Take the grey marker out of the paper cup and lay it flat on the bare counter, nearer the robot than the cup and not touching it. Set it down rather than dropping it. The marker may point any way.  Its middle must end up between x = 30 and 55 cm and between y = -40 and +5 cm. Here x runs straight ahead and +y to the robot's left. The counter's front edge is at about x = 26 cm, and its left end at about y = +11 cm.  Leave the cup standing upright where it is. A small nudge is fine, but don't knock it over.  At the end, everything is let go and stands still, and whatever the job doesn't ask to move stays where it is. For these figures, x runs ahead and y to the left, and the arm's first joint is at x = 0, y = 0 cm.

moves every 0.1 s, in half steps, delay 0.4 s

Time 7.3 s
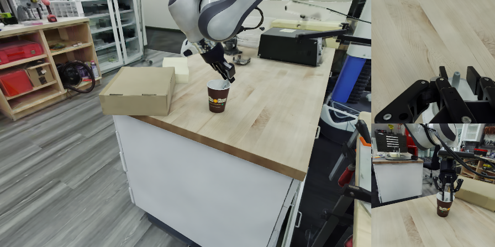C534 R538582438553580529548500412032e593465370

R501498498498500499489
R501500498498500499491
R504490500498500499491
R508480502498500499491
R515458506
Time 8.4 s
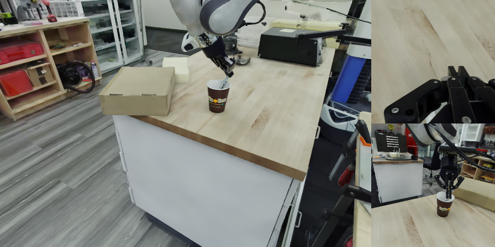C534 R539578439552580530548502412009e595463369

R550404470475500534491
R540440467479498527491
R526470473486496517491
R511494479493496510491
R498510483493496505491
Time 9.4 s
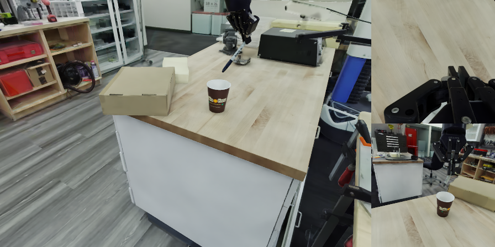C534 R550550439538590522547501412009e616446359

R496500503
R495500502
R495500502
R496500503
R496500503
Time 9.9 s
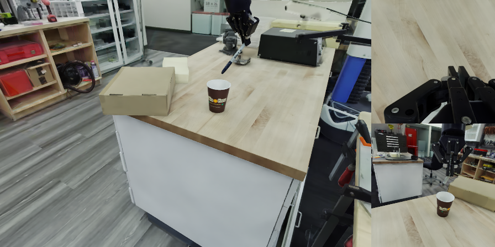C534 R550551438537591520548500412009e616446359

hold
hold
hold
hold
hold
hold
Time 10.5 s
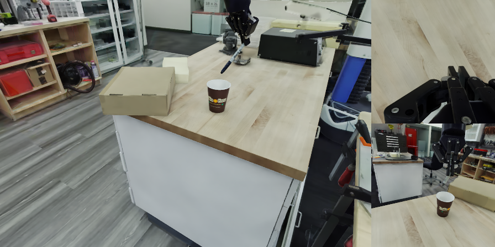C534 R549550439536591520548500412009e616446359

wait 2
R512518482494498506491
R520536463490494515491
R529558450484490521491
R539568439483486527491
R545564438483486527491
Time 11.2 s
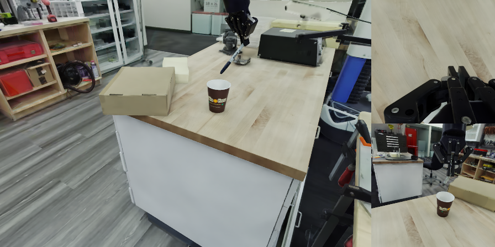C534 R549551439536591519548500412009e616446359

R547564437484486530491
R546566436483484532491
R544564440484486530491
R542568443484486530491
R541572445484486530491
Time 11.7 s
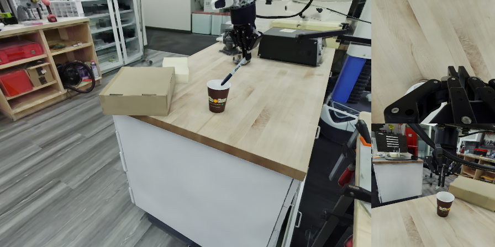C534 R551563431524597510552496415009e619445358

R538570450487486529491
R537574456487486529491
R535578460485484528491
R531578464486486526491
R527588471486486526491
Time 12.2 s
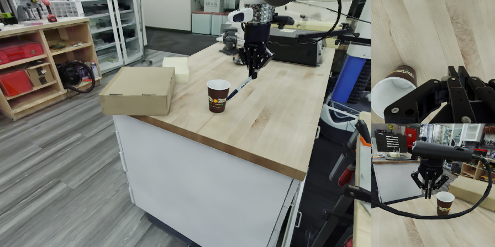C534 R555576422506600498560495420009e623443357

R520590475487486525491
R518586480488486523491
R515570485493490517491
R511558492497492510491
R507548495502496505491
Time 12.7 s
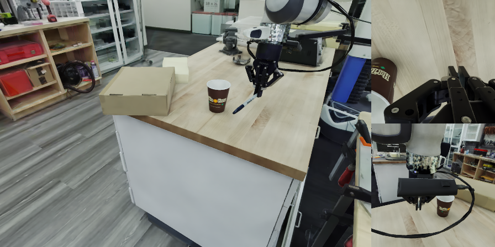C534 R559590415488598485566497425009e622445360

R505540496
R502536496
R503530499
R504522502
R505520503
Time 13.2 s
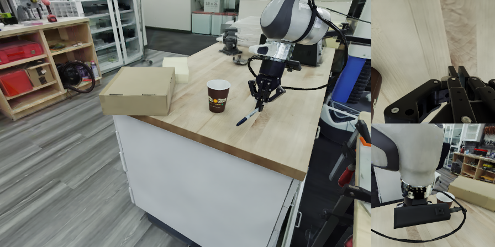C534 R561601412481596479569498428009e619449368

R504520505
R505522503
R504518502
R504516502
R504512502
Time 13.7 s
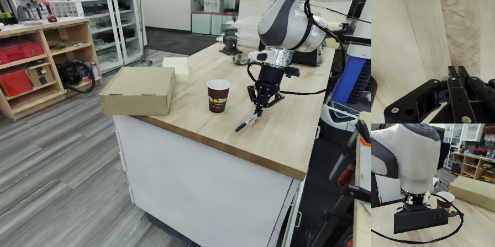C534 R561606411480596479569499428009e616451371

R505508503
R505506503
R505504503
R505504503
R505504503
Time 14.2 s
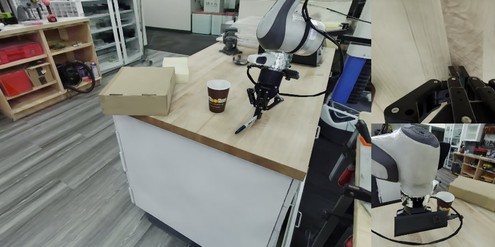C534 R561609411480596479569499428009e615453373

R504504500
R505504498
R506502497
R505500496
R505500496
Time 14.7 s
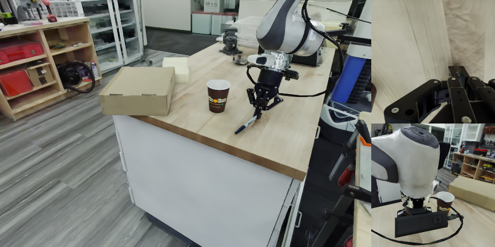C534 R561609412480596480570500428009e615453374

R505498496501498498540
R505498496501498498540
R504498497500498500540
R500494500500500500540
R499478502500500500540
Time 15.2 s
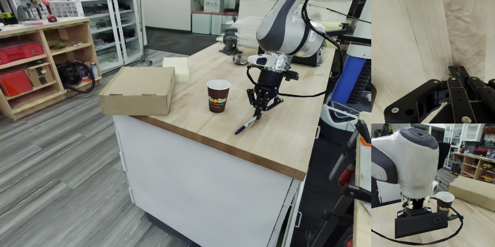C534 R561610412480596481570500428009e615453374

R499464502500500500540
R499422502500500500540
R501386498498500499534
R504352493496500498525
R509330491497502496517
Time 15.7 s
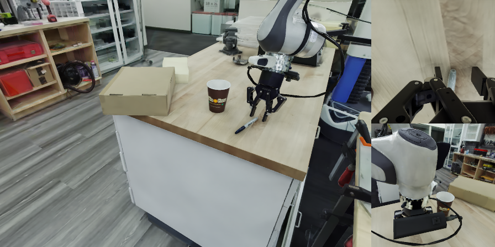C534 R562610411480596480570500429045e615453374

R514368487497502496508
R517414484497504496500
R518462483496504495500
R517490484494504494500
R513500489492502494500
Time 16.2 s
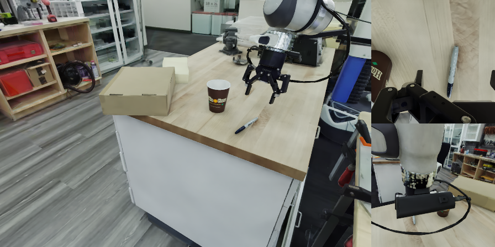C534 R559591414478596482571503430087e622445363

R511498492494502494500
R505496496496502495500
R498494499
R494494499
R493494501
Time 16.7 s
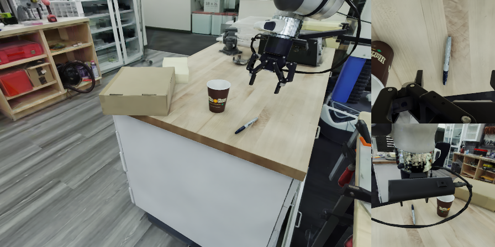C534 R561584412479596482571502429087e627442355

R495494502
R498496504
hold
hold
hold
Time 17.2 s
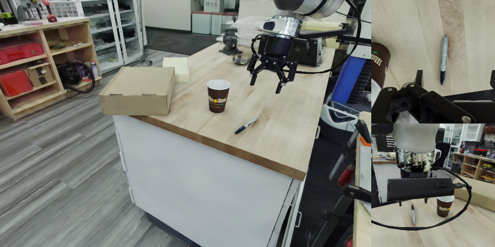C534 R562584411480596480570500429087e627442355

hold
hold
hold
hold
hold
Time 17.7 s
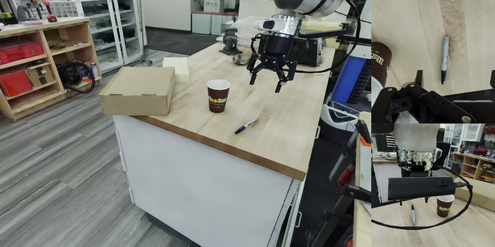C534 R561583412480596480570500429087e627442355

hold
hold
hold
hold
hold
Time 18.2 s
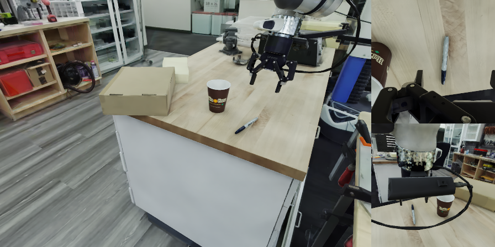C534 R561583412480596480570500429087e627442355

hold
hold
hold
hold
hold
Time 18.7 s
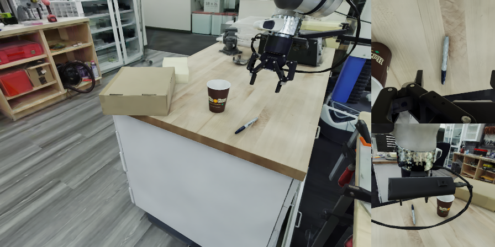C534 R561583412480596480570500429087e627442355

done
